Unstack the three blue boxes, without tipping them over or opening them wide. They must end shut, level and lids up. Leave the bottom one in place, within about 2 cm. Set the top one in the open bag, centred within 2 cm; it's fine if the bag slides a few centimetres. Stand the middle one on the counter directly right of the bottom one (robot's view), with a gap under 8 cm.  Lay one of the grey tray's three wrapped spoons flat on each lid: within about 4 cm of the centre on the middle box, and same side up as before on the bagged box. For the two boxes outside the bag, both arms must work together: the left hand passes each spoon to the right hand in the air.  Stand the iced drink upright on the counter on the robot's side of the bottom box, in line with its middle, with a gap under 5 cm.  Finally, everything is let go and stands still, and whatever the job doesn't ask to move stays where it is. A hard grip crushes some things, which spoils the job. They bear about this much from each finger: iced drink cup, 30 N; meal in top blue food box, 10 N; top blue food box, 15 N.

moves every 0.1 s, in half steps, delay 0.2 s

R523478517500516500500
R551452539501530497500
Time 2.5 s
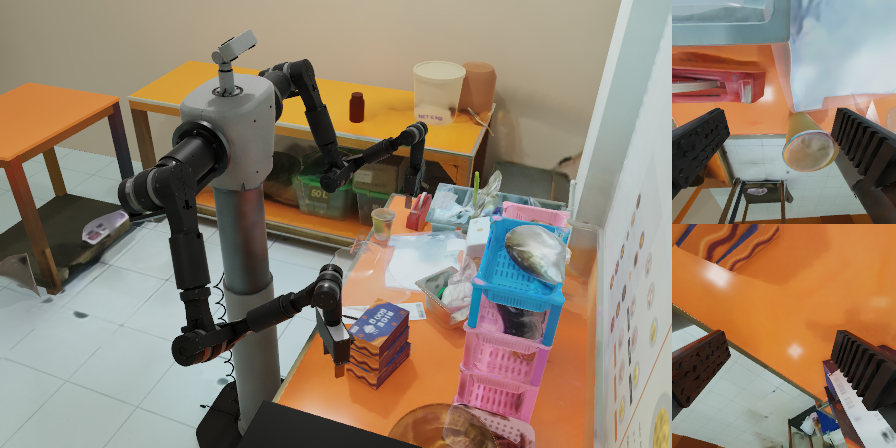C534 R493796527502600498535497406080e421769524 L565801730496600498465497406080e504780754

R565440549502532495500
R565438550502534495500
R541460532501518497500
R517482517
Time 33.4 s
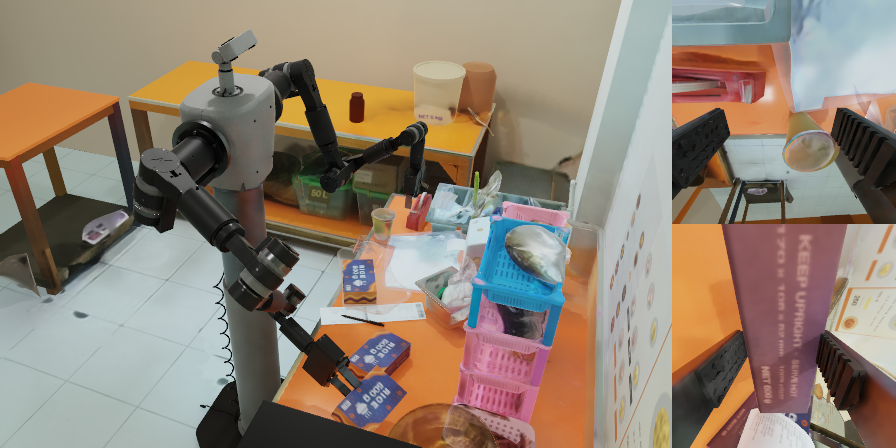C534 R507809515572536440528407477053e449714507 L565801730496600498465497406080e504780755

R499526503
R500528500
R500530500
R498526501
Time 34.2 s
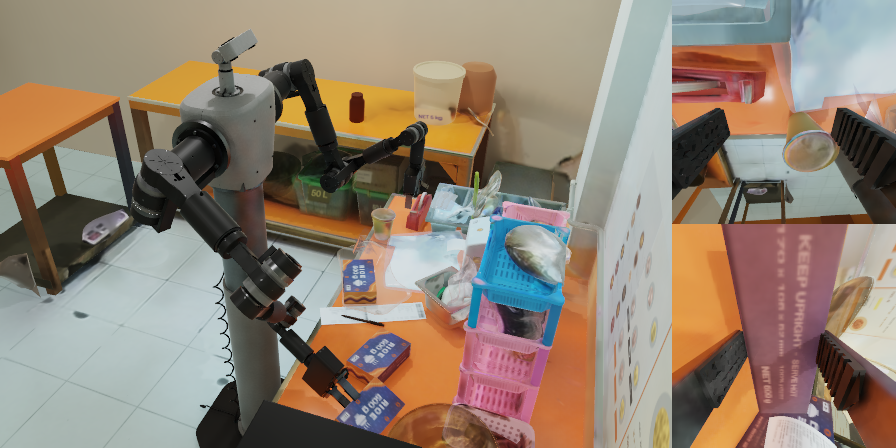C534 R507820515572536440528407477053e449723510 L565801730496600498465497406080e504780755

R497516503503500503514
R497508503504500505509
R496502501505500507516
R495502504508500510514
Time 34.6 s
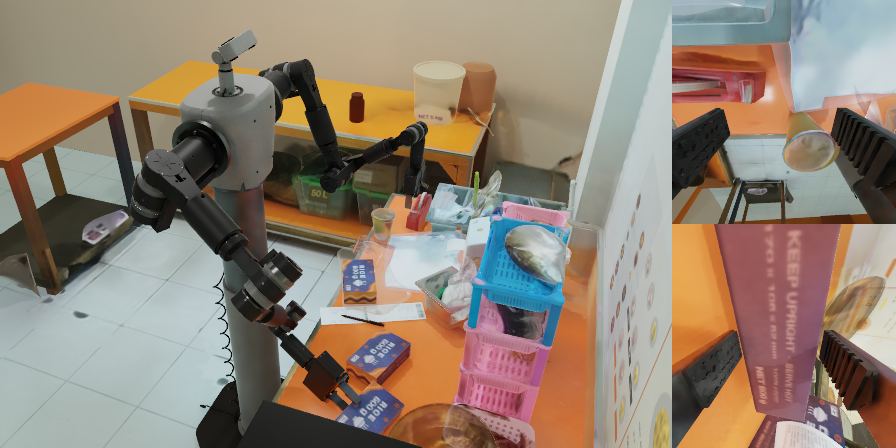C534 R507824516571537441529407476063e448725511 L565801730496600498465497406080e504780755

R488502509511500513507
R481502513512500515500
R490498508507500508500
R490492508507500506500
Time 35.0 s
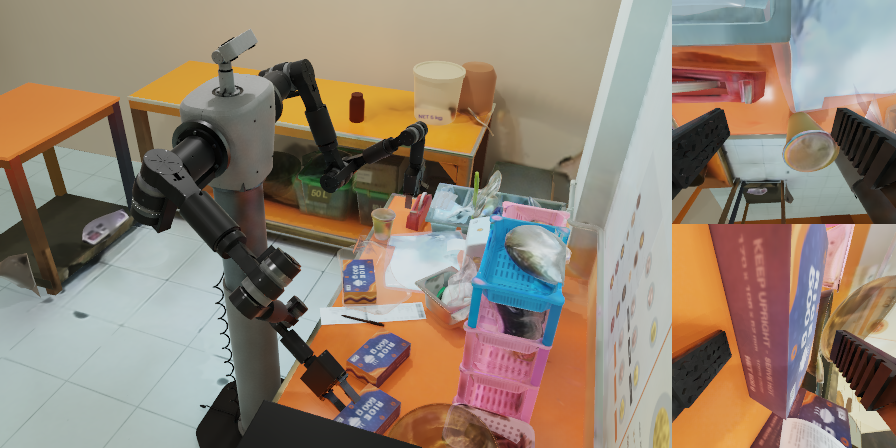C534 R504825517568547444537412470079e448721509 L565801730496600498465497406080e504780755

R482492515508500510500
R489492510507500506500
R492484507508500510500
R490476508512500515500
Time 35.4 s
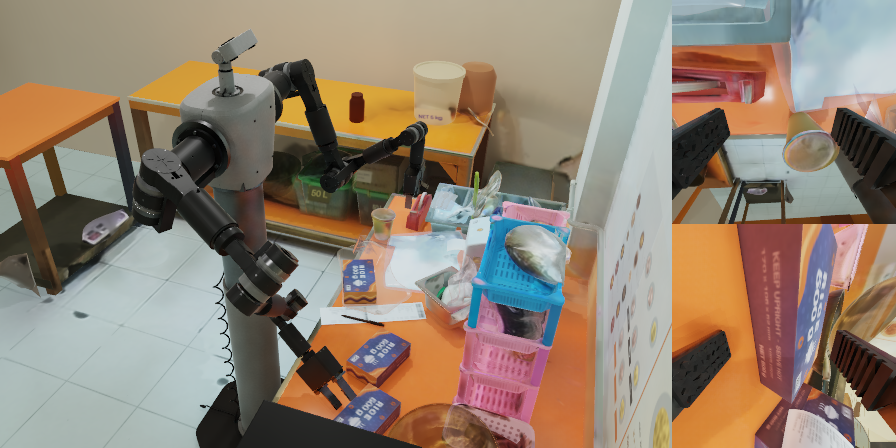C534 R501824520564555446542416465080e447715507 L565801730496600498465497406080e504780755

R499430503507500506500
R503394497
R505382496
R505380496
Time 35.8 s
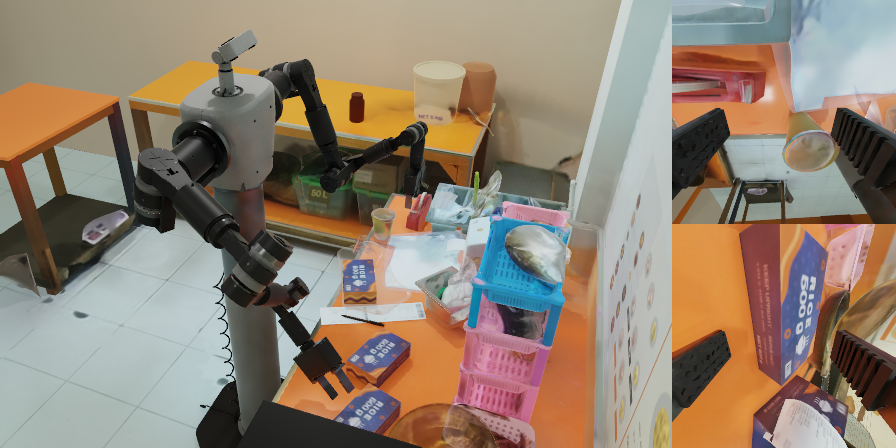C534 R499815522560562450548422461080e445705503 L565801730496600498465497406080e504780755

R505428496e494434496
R506476498e503474503
hold
hold
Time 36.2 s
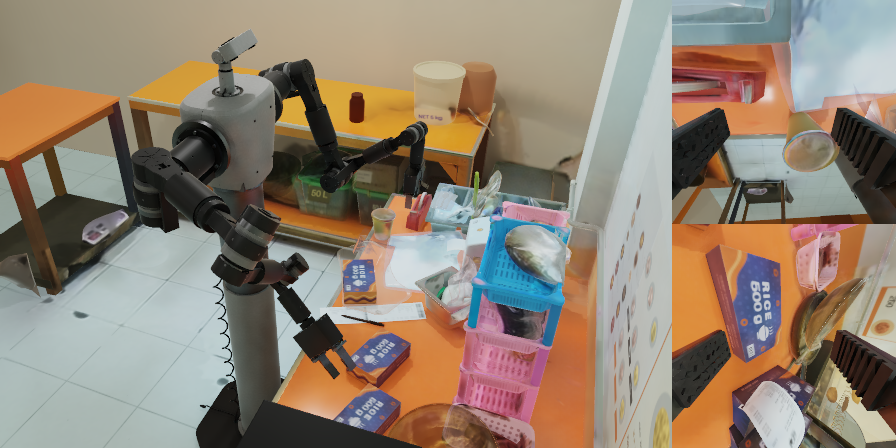C534 R500797521561561450547421460080e443690500 L565801730496600498465497406080e504780755

hold
L498506507499496503500e498502505
L490520525494482507500e489508523
L479538548488466513500e477516549
L471550572484452519500e468520569
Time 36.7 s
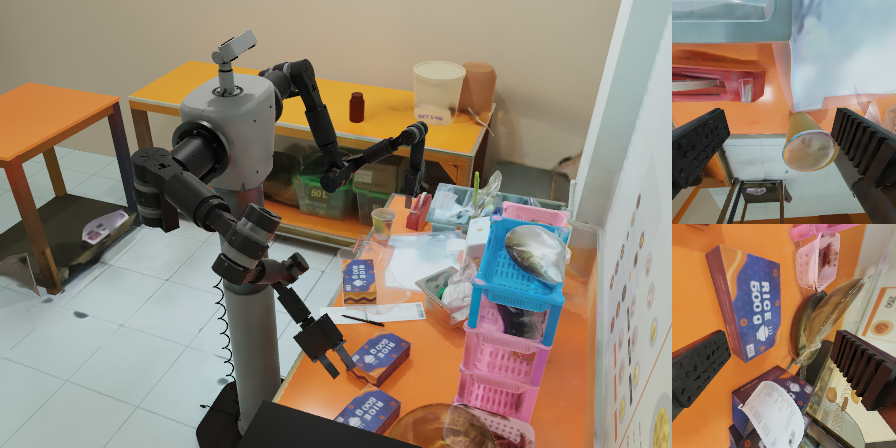C534 R500797521561561450547421461080e443689500 L564802731495600497468495405080e503780756

L467550589481442524500e460520583
L465542600479436525500e455518591
L466528604480432522500e449514593
L470514603482432521500e448508591
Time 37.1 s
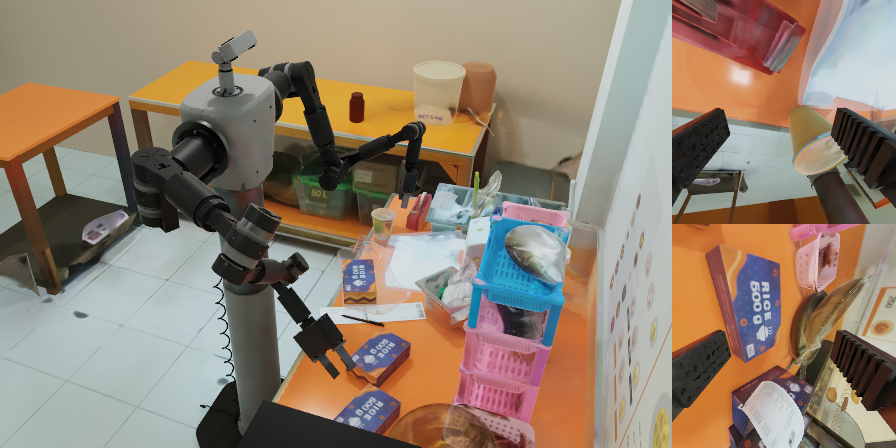C534 R500797521561561450547421461080e443689501 L558811744484596479507479402080e496784770

L475500594484438519500e454502583
L483490581484448514500e460498570
L489488562489462510500e471496553
L492490541496478506500e481496535
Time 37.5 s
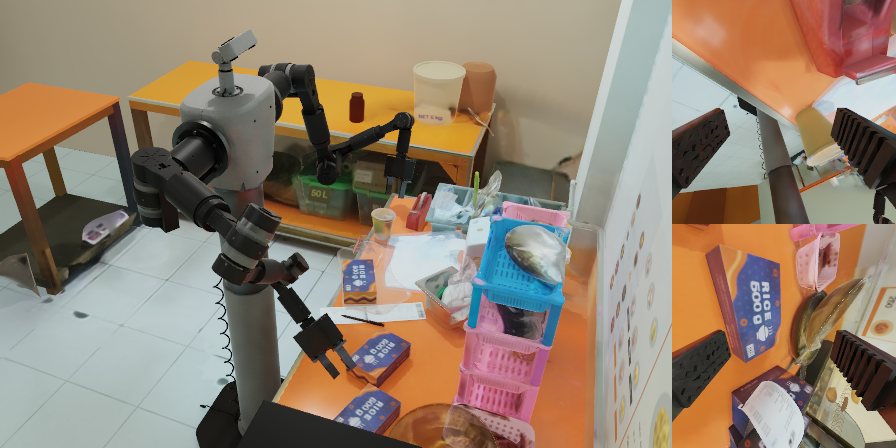C534 R500797521561561450547421461080e443689501 L552812764486588455558470424080e487785787

L496496518498492501500e492498514
L500500504
hold
hold
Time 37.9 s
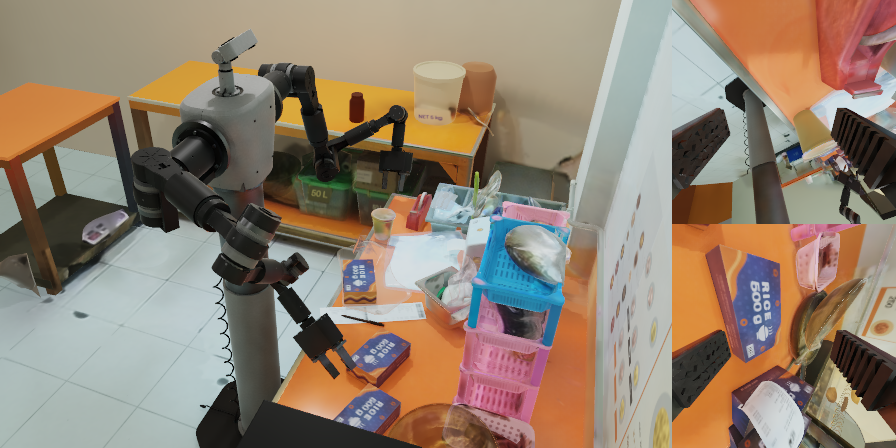C534 R500797521561561450547421461080e443689501 L551811769489587452566470431080e483785793

hold
L497506491497496503500e494504496
L486520462486482507500e470514481
L472532429472464517500e439526463
L457542407461450527500e412534447
L452542398453440534500e392532438
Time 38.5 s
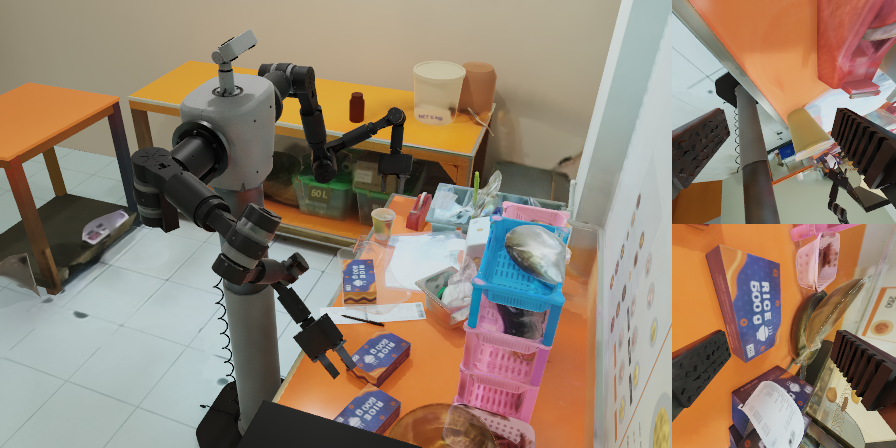C534 R500797521561561450547421461080e443689501 L550813763491582444573467440080e479787790

L448534406451434540500e381526433
L450526422452436543500e383518432
L458518443458442541500e396508438
L470514466468456533500e421500452
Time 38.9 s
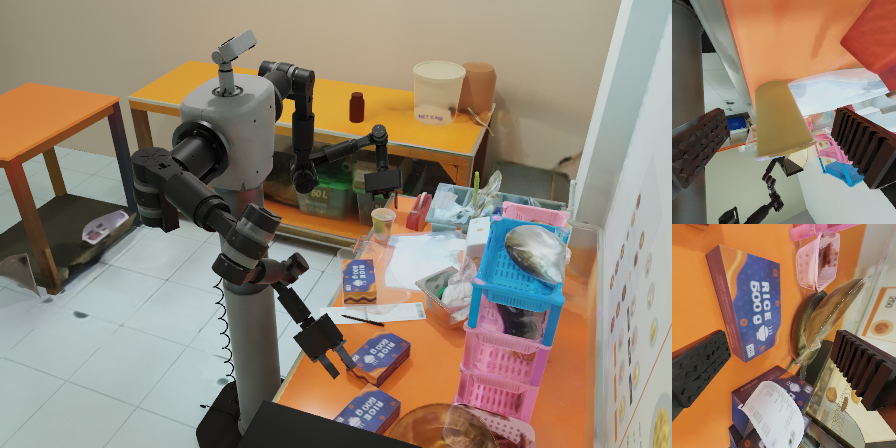C534 R500797521561561450547421461080e443689501 L542820744505558419597478491080e459793778

L479510482480474520500e448498470
L489504493493490509500e478498487
L497502497
hold
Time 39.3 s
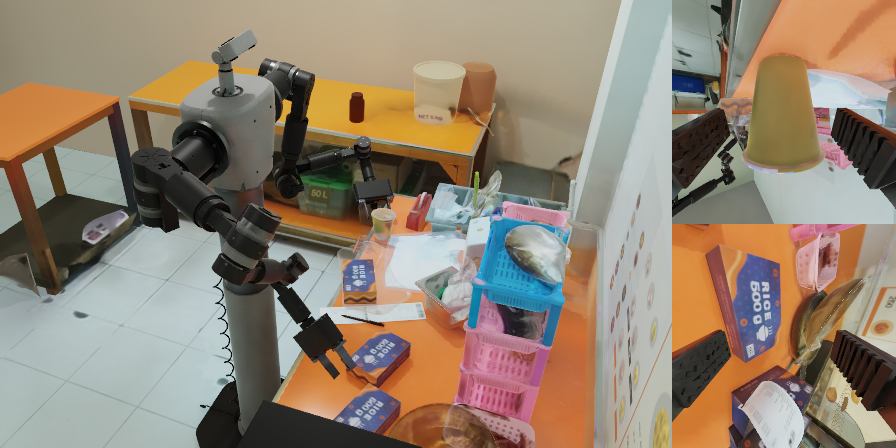C534 R500797521561561450547421461080e443689501 L537821737519543412598499520080e444793770

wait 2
L504506492
L508512482
L508508482
L508508480
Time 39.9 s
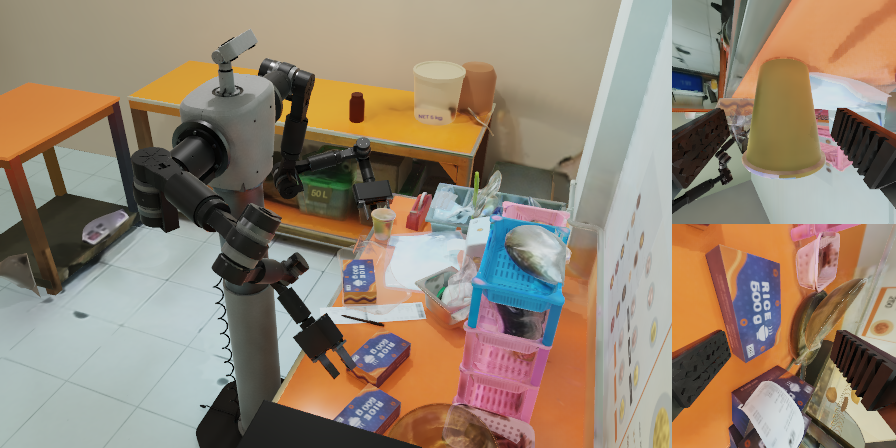C534 R500797521561561450547421461080e443689501 L537823736519543412598500521080e444793769

L506510476
L503508480
L503508480
L506510476
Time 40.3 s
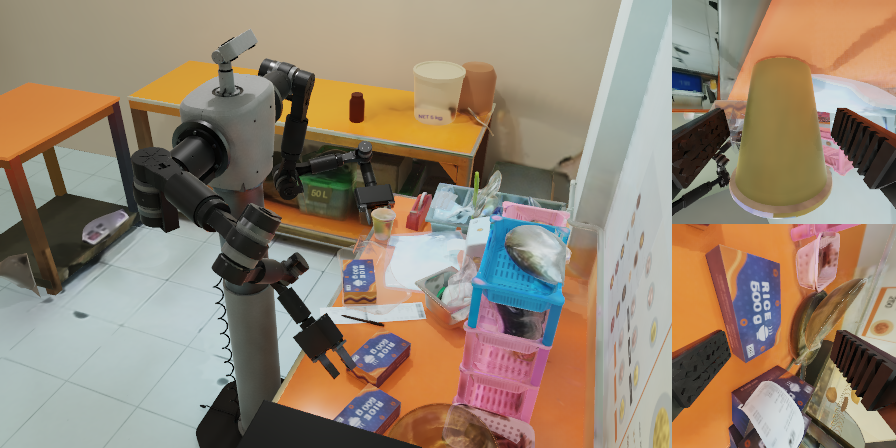C534 R500797521561561450547421461080e443689501 L539825732519543412598500521080e445793766

L505508479
L505508479
L506510475
L502508478e494500502
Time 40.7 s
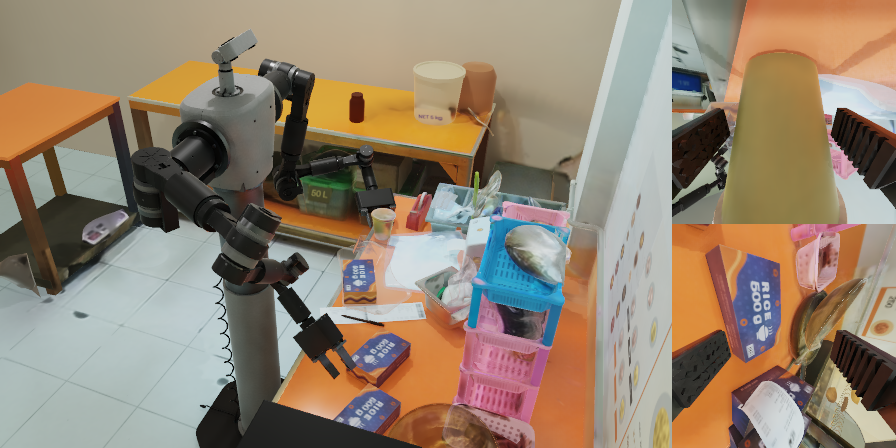C534 R500797521561561450547421461080e443689501 L540827728519543412598500521080e445794764

L501504491500500500495e493500509
L498504501500500500495
L500500500500500500490
L500500500500500500490
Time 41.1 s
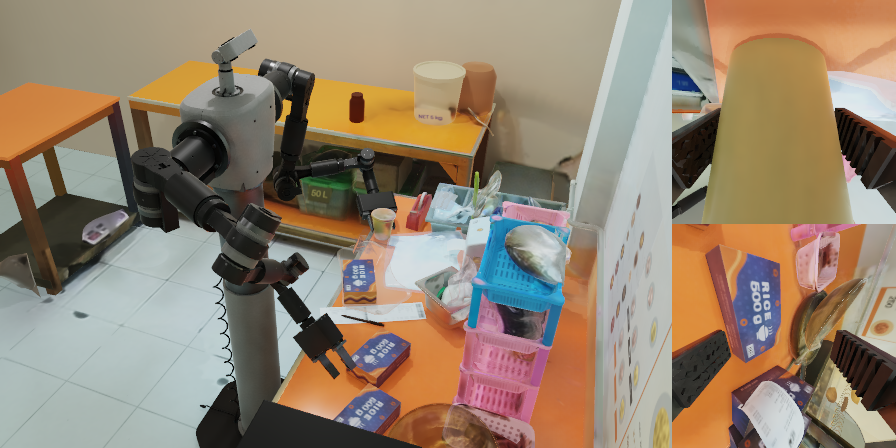C534 R500797521561561450547421461080e443689501 L541828725519543412598499521077e445794763

L500500500500500500490
L500500500500500500495
L500500500500500500495
L500492500500500500495
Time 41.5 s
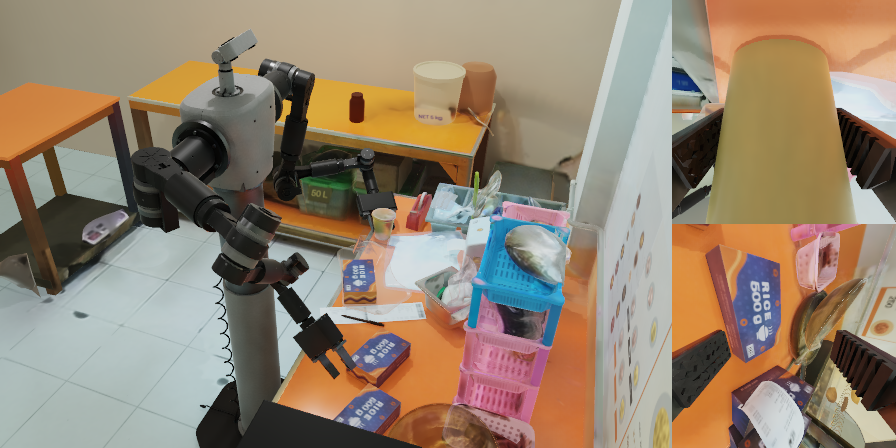C534 R500797521561561450547421461080e443689501 L541828725519543412598499521073e445794763

L500484500500500500505
L515464471500504500500
L532446443500510500500
L542436429499514496500e557502494
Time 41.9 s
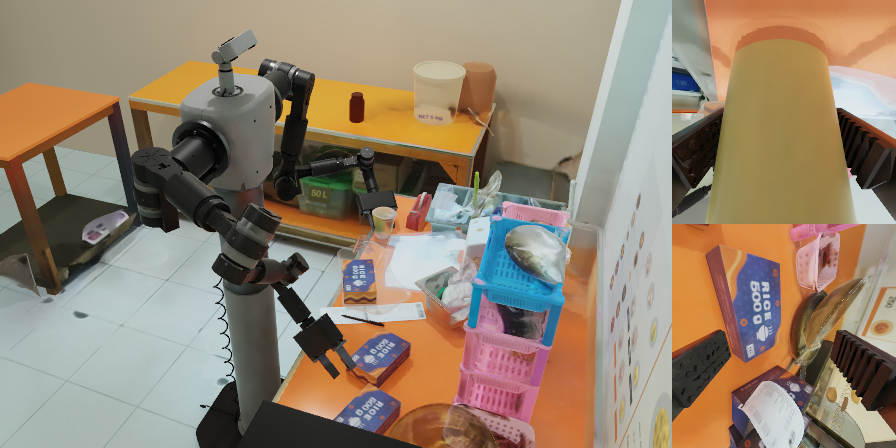C534 R500797521561561450547421461080e443689501 L541826724519543412598500521073e446794763

L543434431499514496500e563500496
L540436434499514498500
L543436431499512498500
L527460458499508498500
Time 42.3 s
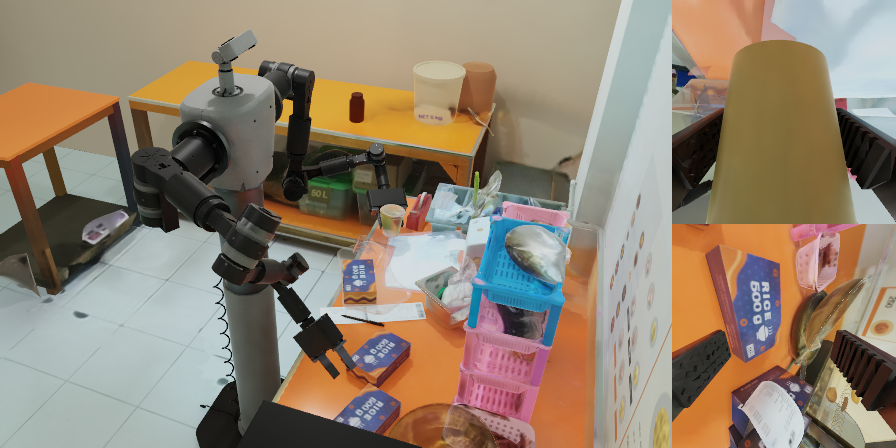C534 R500797521561561450547421461080e443689501 L549813709510543410599501511073e457794761

L508486488
hold
hold
hold
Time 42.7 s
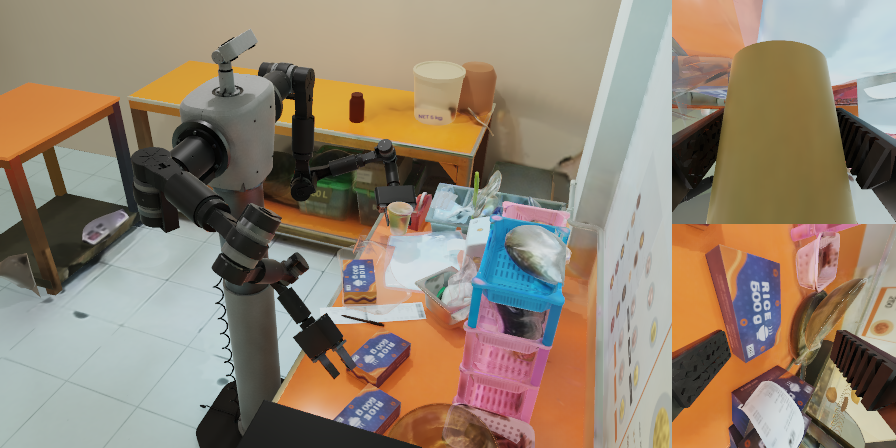C534 R500797521561561450547421461080e443689501 L552808703507543410600500507073e464793759

L502500493e499500498
L507500468498500501500e506500493
L511502436495502504500e513498489
L511502402492506507500e522496484
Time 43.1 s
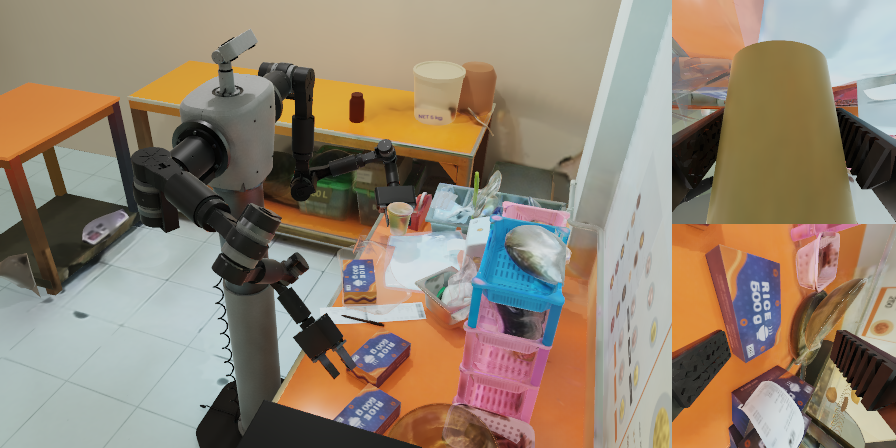C534 R500797521561561450547421461080e443689501 L553808702507543410600500508073e464793758

L509502375493506509500e528496479
L502500348493508509500e533494473
L488502328493510509500e538492469
L474502314495512510500e542490463
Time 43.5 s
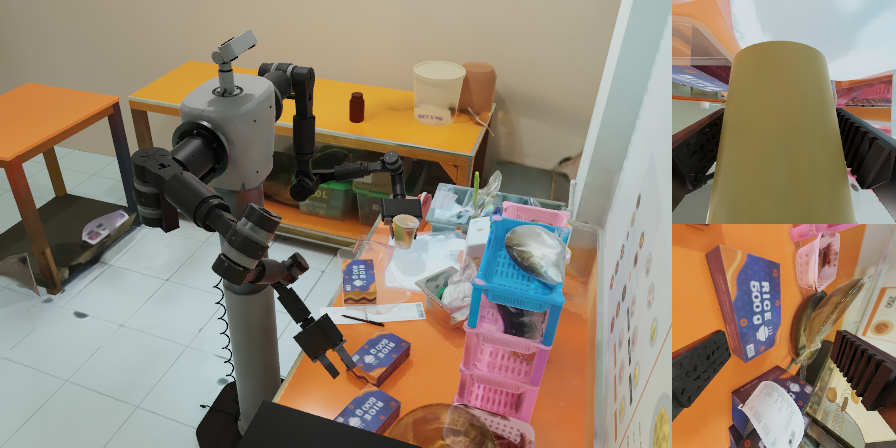C534 R500797521561561450547421461080e443689501 L555809680502539408600506505073e469792755

L455506308497514510500e545486460
L439506301498514507500e546484457
L420508306501514504500e543482454
L405512318504514500500e542478452
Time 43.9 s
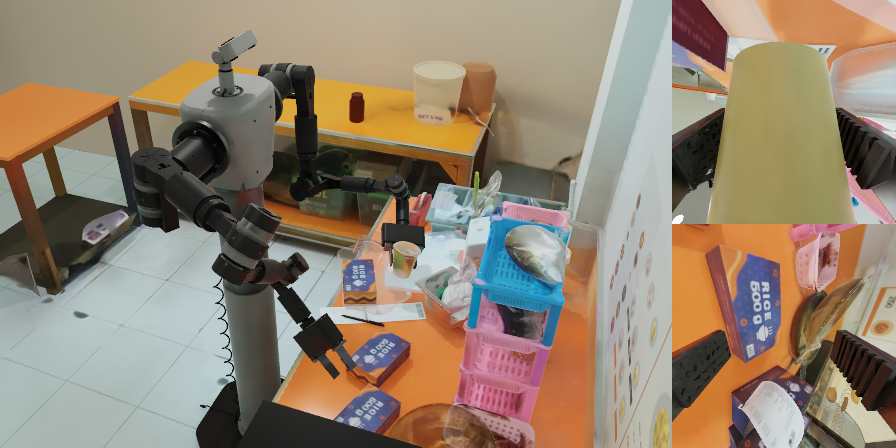C534 R500797521561561450547421461080e443689501 L549811641493535407599513498073e477790748

L395516336504514499500e538478452
L388520352504514494500e536476453
L389524372505512490500e534474453
L391528395504512488500e530474455
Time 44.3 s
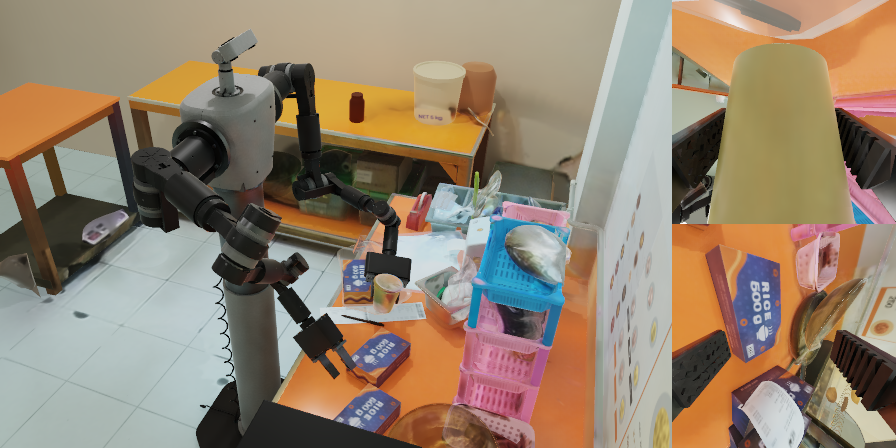C534 R500797521561561450547421461080e443689501 L530814605485538409599514490072e485786738

L401528415504512488500e525474459
L413528432504510488500e522476460
L428524450502510489500e518478468
L442520464500508489500e514482474
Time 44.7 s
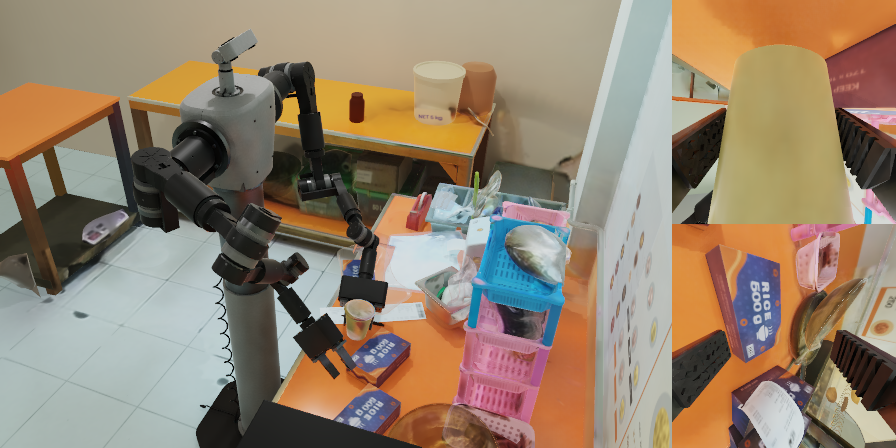C534 R500797521561561450547421461080e443689501 L509820584482541411598507483072e491781730

L461514476501504491500e508488482
L476508487500504494500e505492490
L492502495e502496495
hold
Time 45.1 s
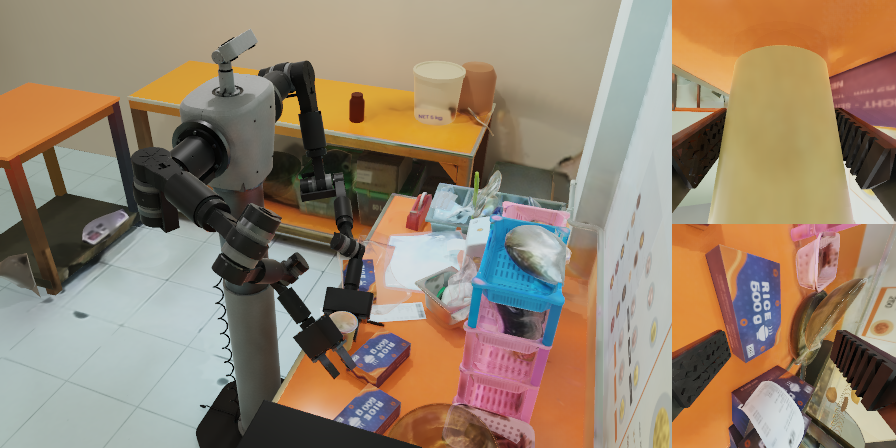C534 R500797521561561450547421461080e443689501 L498824577481543412598500479072e493778725

hold
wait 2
L500506500
L500514500
L500518500e474508493
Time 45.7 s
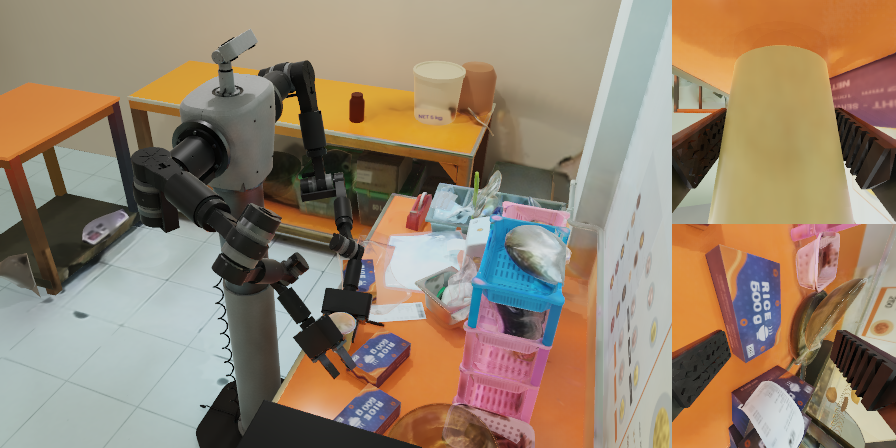C534 R500797521561561450547421461080e443689501 L498825577481543412598500478072e493777724

L500516500e469510490
L497506497500498504514
L497502499501500502508
hold
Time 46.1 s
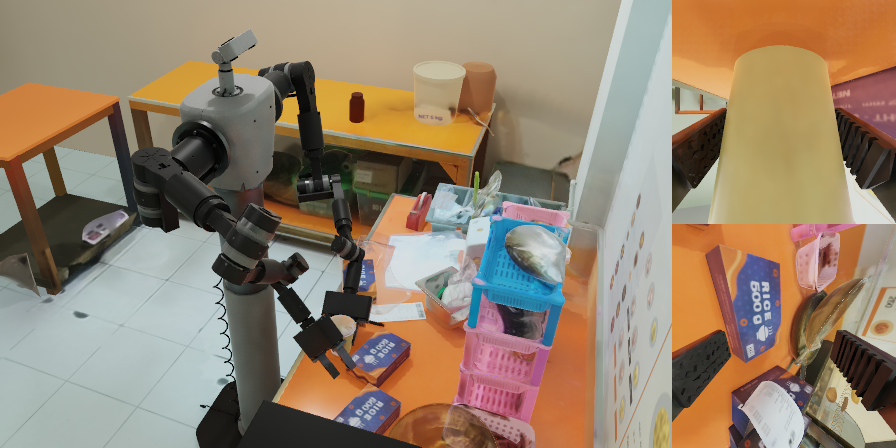C534 R500797521561561450547421461080e443689501 L498827577480543412598499478074e490778723

hold
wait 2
L503488520
L508476540
L512474551
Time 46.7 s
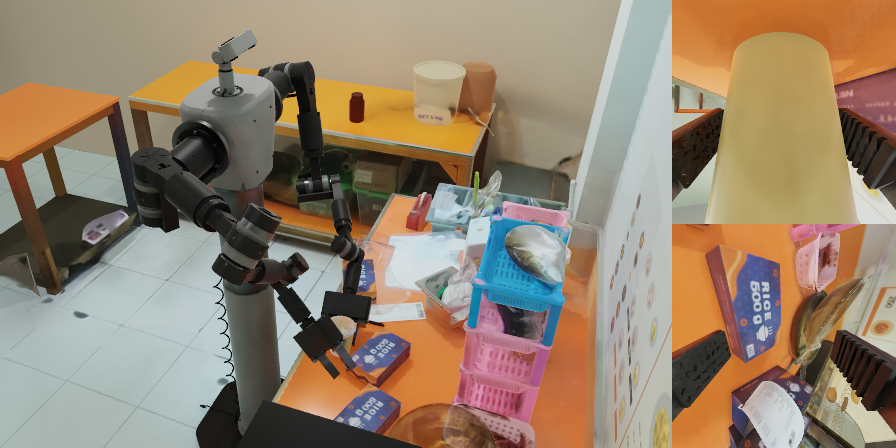C534 R500797521561561450547421461080e443689501 L498826577480543412598499478079e490779724

L510474552e484528550
L510458552500500500495e481526547
L509440548498498501495
L511436547500498500490
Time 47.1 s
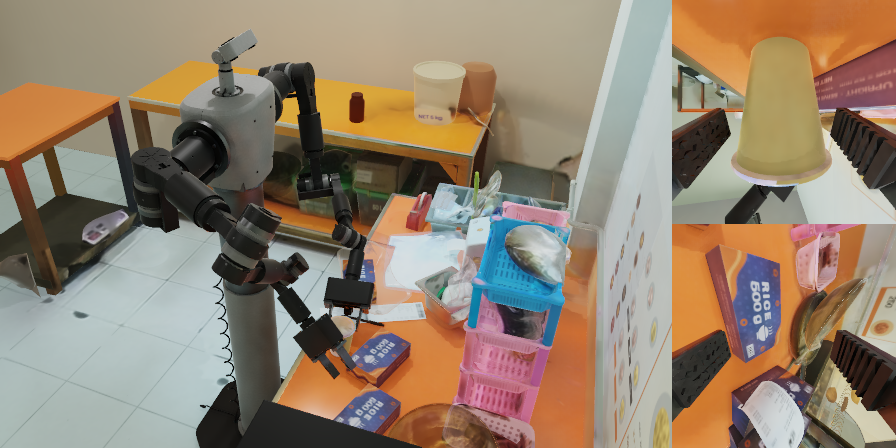C534 R500797521561561450547421461080e443689501 L500819586480543412597499478078e490783733

L510436550500500500490
L529438551499500498490
L548444555499500498492e509504531
L556446554500500500494e512500526
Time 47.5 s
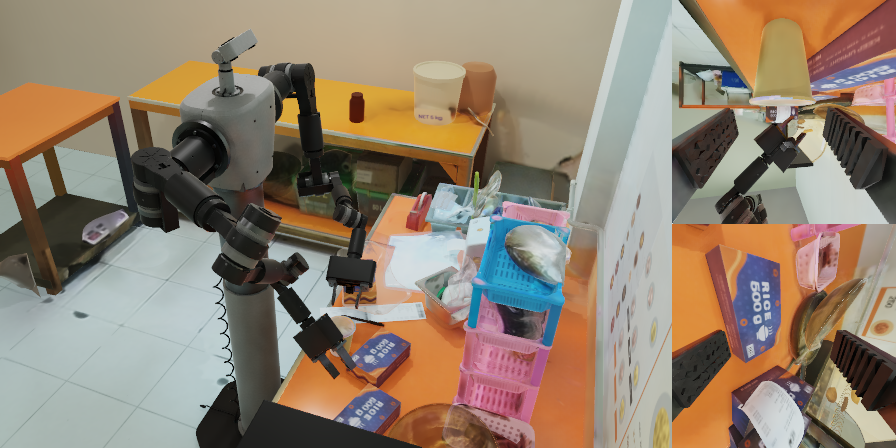C534 R500797521561561450547421461080e443689501 L502806596480543412598500478065e490786742

L557442551
L557446551
L557444551
L558444553499500498495
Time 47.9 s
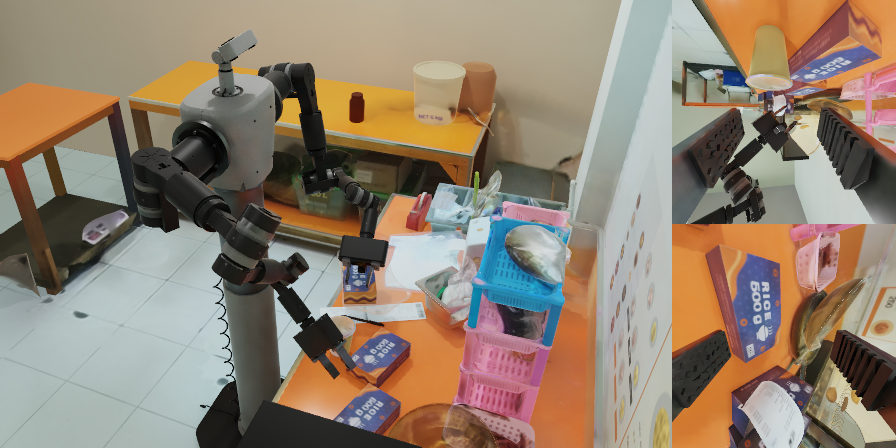C534 R500797521561561450547421461080e443689501 L512794607480543412598500478057e494785748

L558444553499498498495e528488524
L558442553499498498495e527486522
L555440550
L537466531
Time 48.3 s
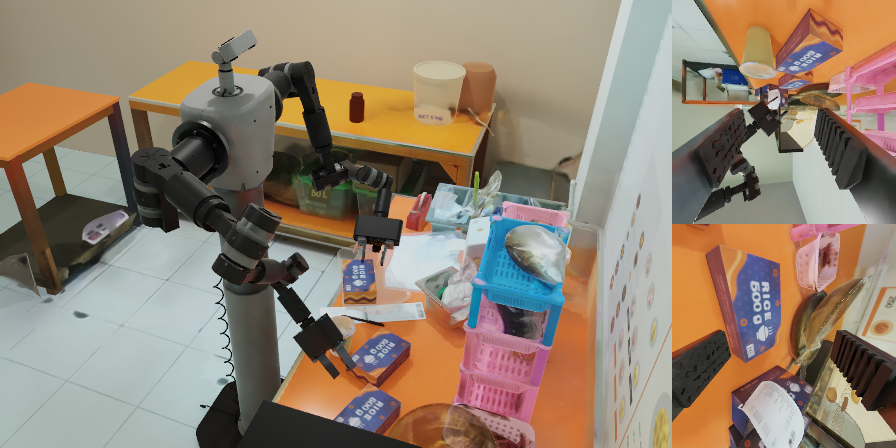C534 R500797521561561450547421461080e443689501 L524782618480543412598500478052e502782755

L514490510
hold
hold
hold
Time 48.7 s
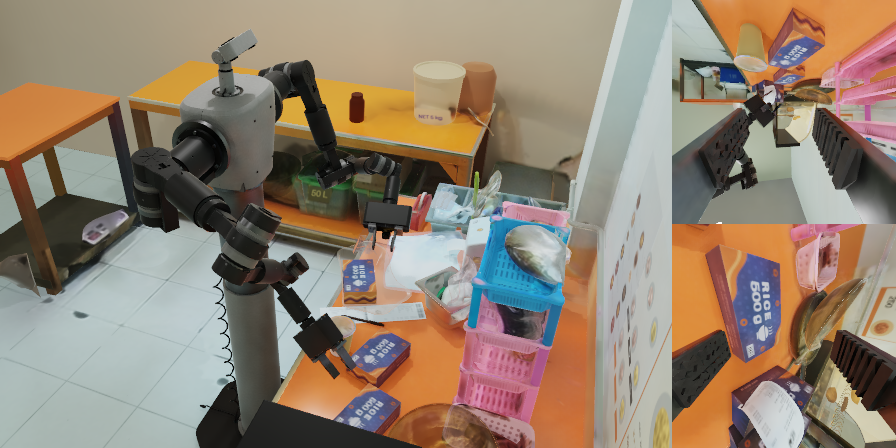C534 R500797521561561450547421461080e443689501 L530775623481542411598499479050e507779758

L509510507506500498500e505496502
L533532531514502491500e515490512
L566556563525502480500e526484524
L600574597535502474500e537476537
L629582636545502471500e547466547
L648578671554502472500e552458553
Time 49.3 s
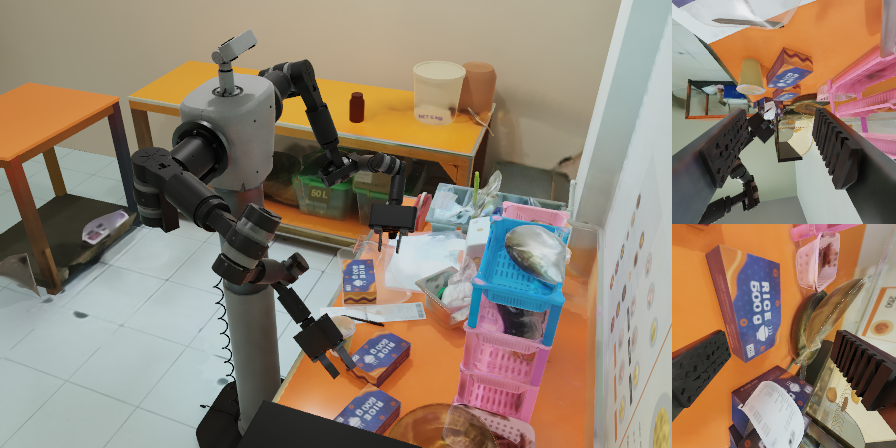C534 R500797521561561450547421461080e443689501 L538785633484556419597493476050e510777761

L656560703556502473500e556452558
L651536724557500477500e553448562
L642512742560498482500e551444562
L621486741556498490500e546442560
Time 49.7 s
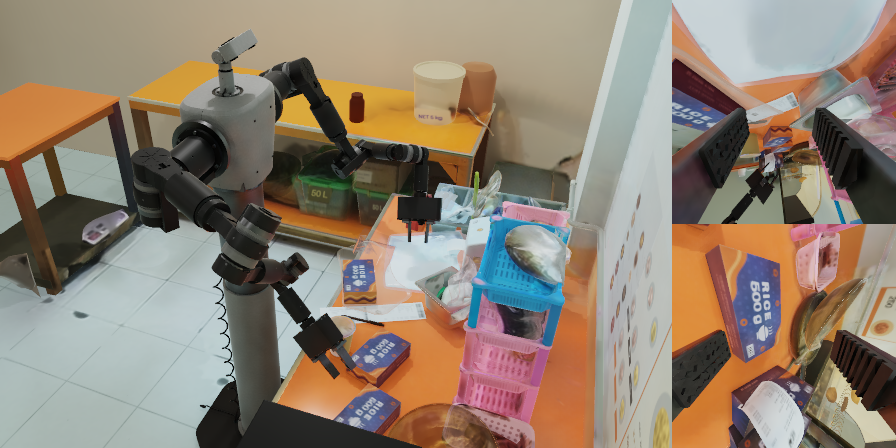C534 R500797521561561450547421461080e443689501 L568801671496585448594485468050e520769772

L598466730549498495500e540442556
L572454708542496499500e532448552
L549450674533494503500e524456542
L532456629522494502500e516466532
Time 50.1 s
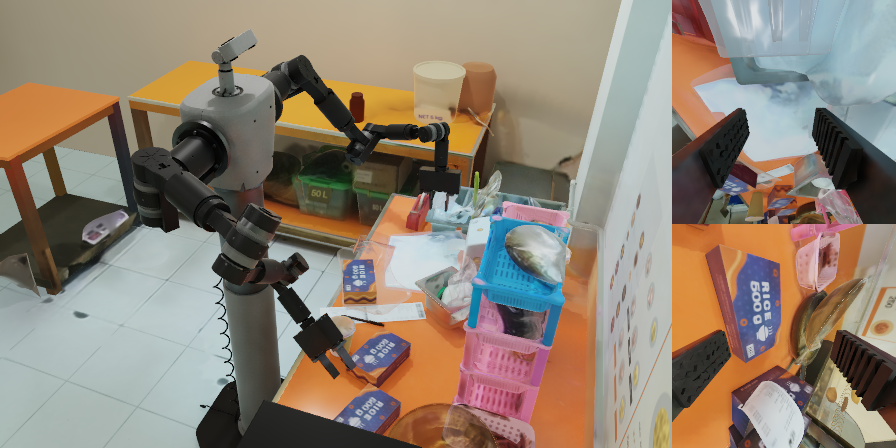C534 R500797521561561450547421461080e443689501 L590798720502599485593493463050e528758783

L517472575513496501500e509478520
L507490525e505492507
L504496505
hold
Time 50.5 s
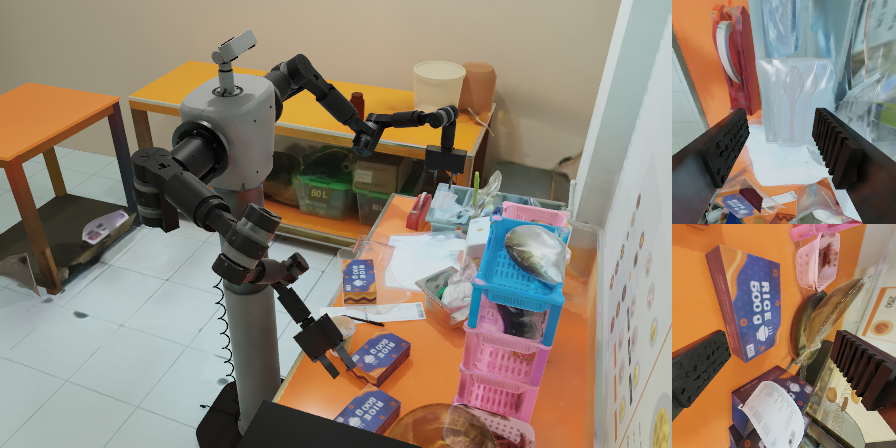C534 R500797521561561450547421461080e443689501 L596791743500600500594500465050e532752789

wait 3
L508520504e498502501
L526558514e494508502
L528568519e494508502
L511538513e496504501
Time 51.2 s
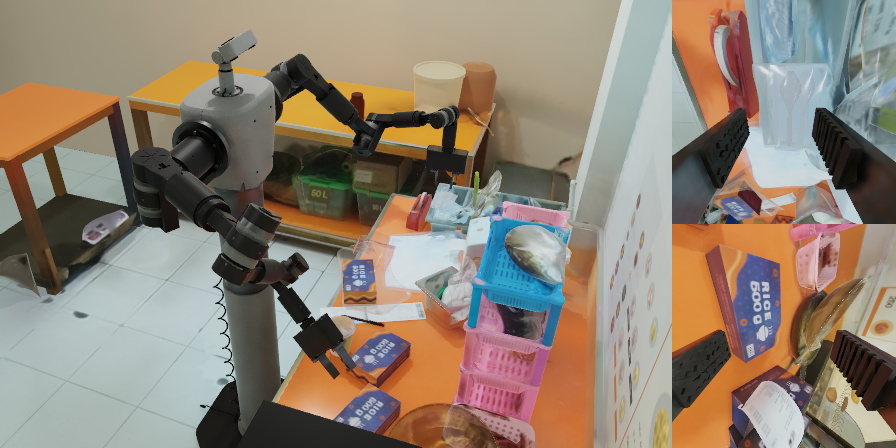C534 R500797521561561450547421461080e443689501 L598794744500600500594500465050e532752789

L501510504
L500500500
hold
hold
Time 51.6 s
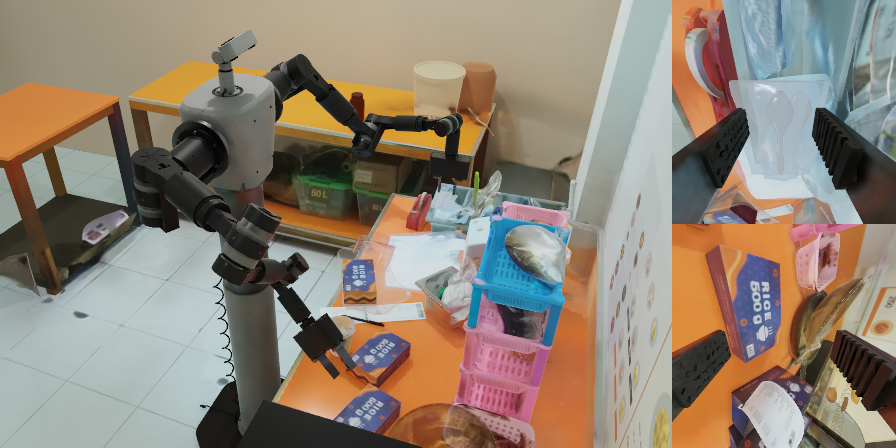C534 R500797521561561450547421461080e443689501 L601800746500600500594500466050e531752790

L497502499500500500493
L496502495500502500493
L497506497
L499510498
L500512500
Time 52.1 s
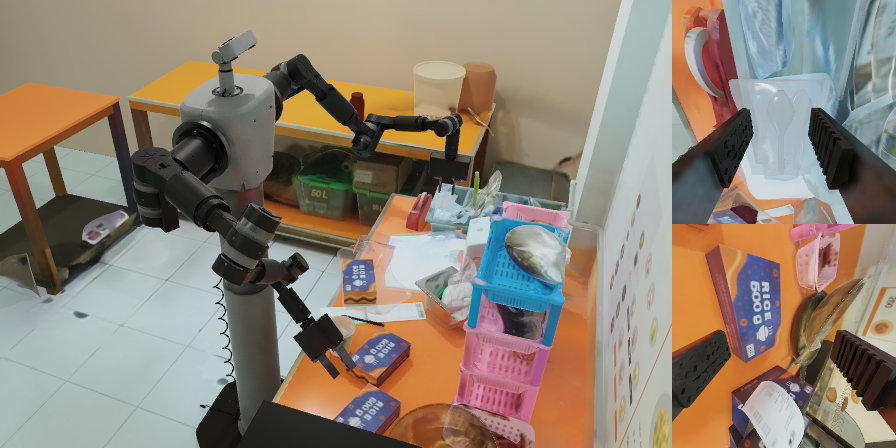C534 R500797521561561450547421461080e443689501 L600801746500600500594500465043e531753790

L498514501
L498514501
L498514501
L500508500500500500485
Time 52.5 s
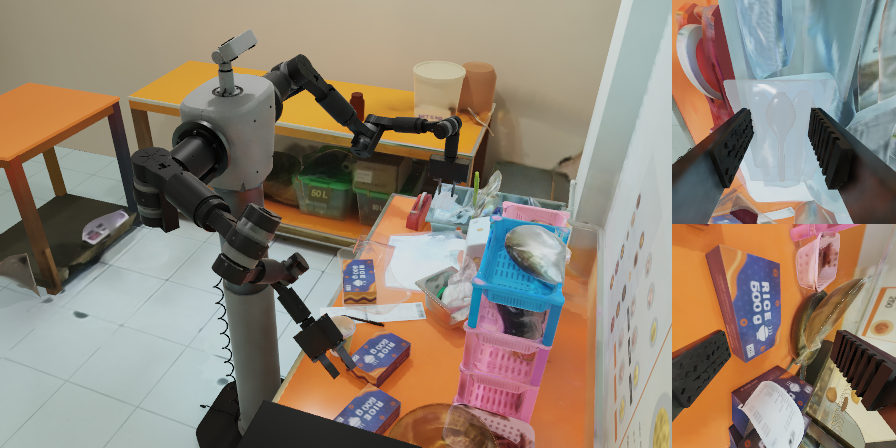C534 R500797521561561450547421461080e443689501 L600803746500600500594500465043e530753790

L500502500500500500485
L500500500500500500494
L500500500500500500495
L500500500500500500495
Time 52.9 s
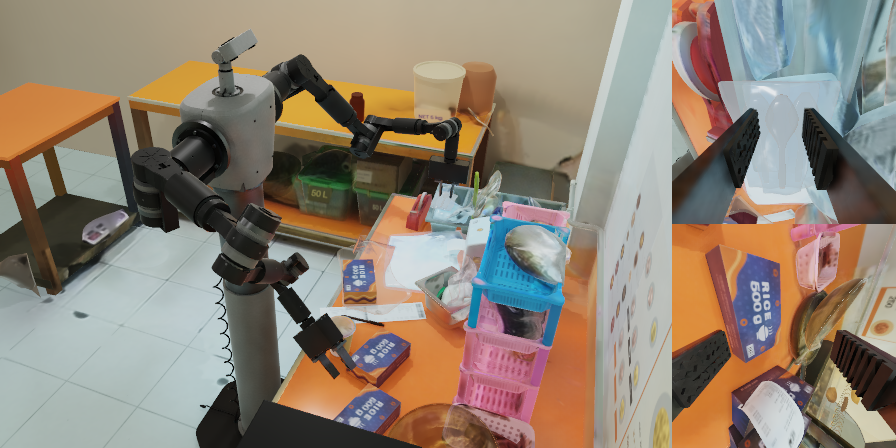C534 R500797521561561450547421461080e443689501 L600804746500600500594500465033e530754790

L500500500500500500495
L500494500500500500505
L500488500
L500482500
L500478500
L502454499
L502430499
L504452499
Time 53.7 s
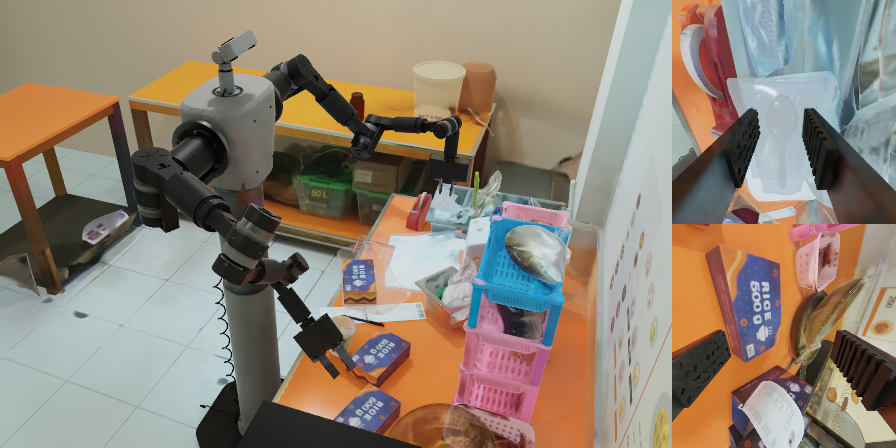C534 R500797521561561450547421461080e443689501 L600801746500600501593500464033e531753790

L504484500
L500498500
hold
L495506476e501504487
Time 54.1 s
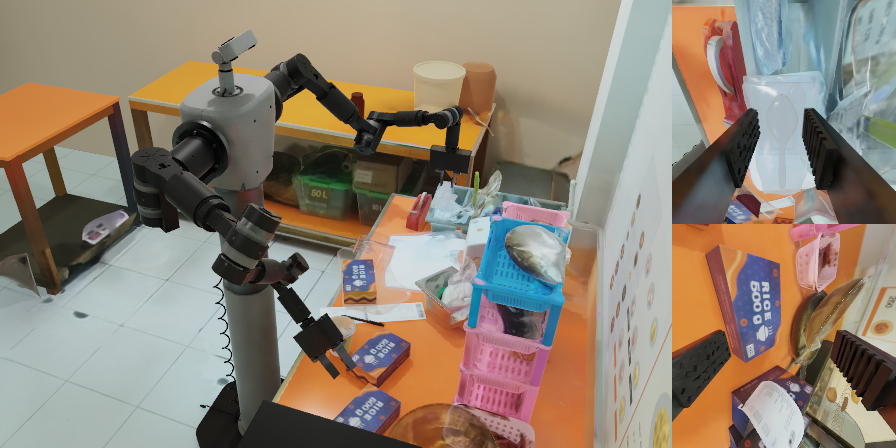C534 R500797521561561450547421461080e443689501 L600793746500600501593500464033e533750788

L477520408495502504500e503514450
L449534321488506509500e504524401
L420532253484508510500e498528362
L387518211484512508500e490522333
L359496192483516506500e480512318
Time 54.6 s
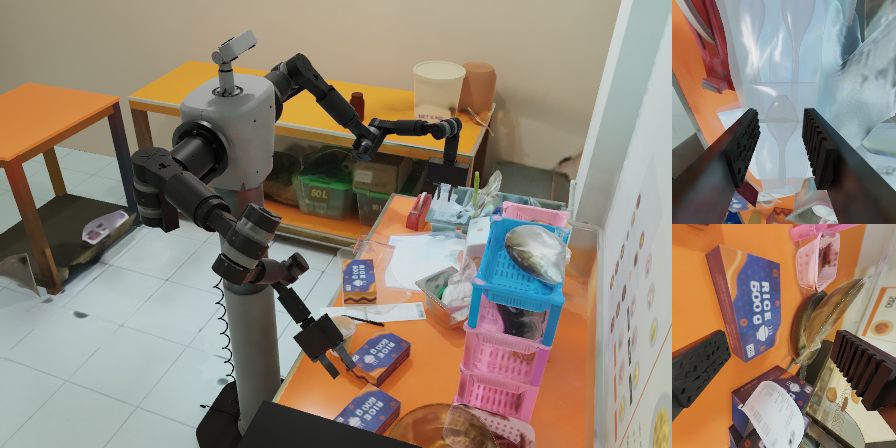C534 R500797521561561450547421461080e443689501 L593798721496600496593502464033e533753775

L345472212483516506500e471498323
L345456246485514506500e465488340
L369452305488512502500e466482374
L414464382492508501500e476488424
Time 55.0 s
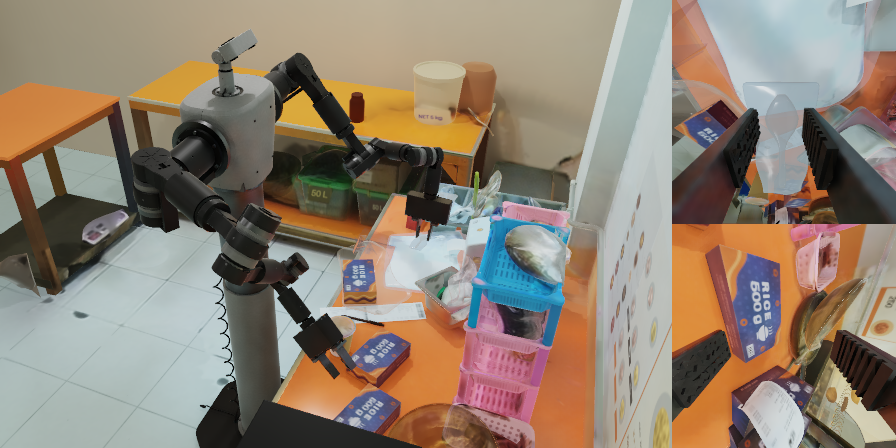C534 R500797521561561450547421461080e443689501 L565797662491598485590502456033e529755743

L464484454e489496470
L492496490
hold
hold
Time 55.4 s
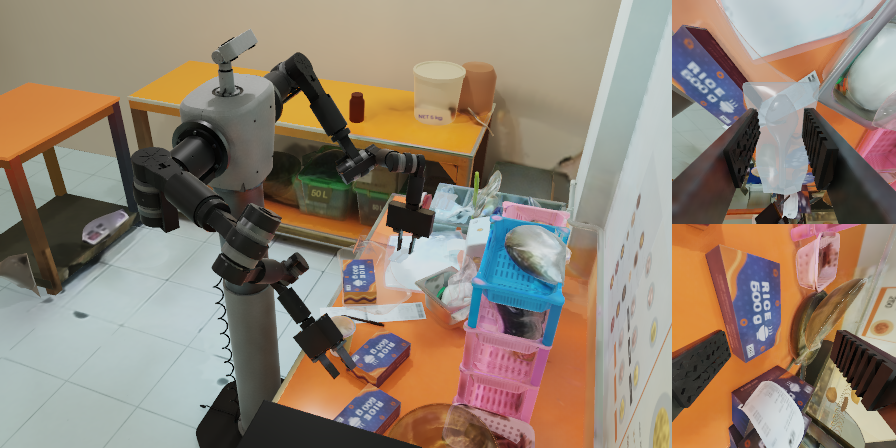C534 R500797521561561450547421461080e443689501 L550791641489598481588500452033e525753727

hold
R506500504502502499500e503502501
R519498516506506493500e508508505
R537494536514510486500e516518513
R552492555521514482500e521526518
R567488571528520477500e529536526
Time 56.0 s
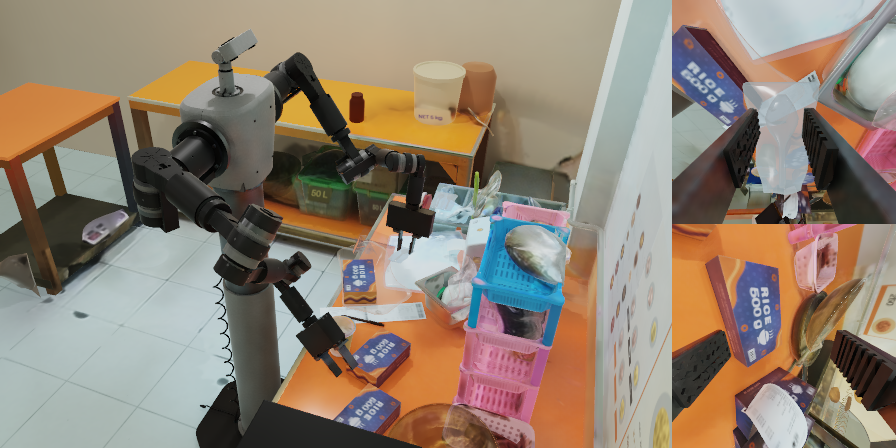C534 R503797524561561450543421456080e445691502 L550791641489598481588500452033e525753727

R575486588535526472500e536546534
R582482600540530470500e539552541
R582478613547534470500e541558549
R580474618553540470500e541564553
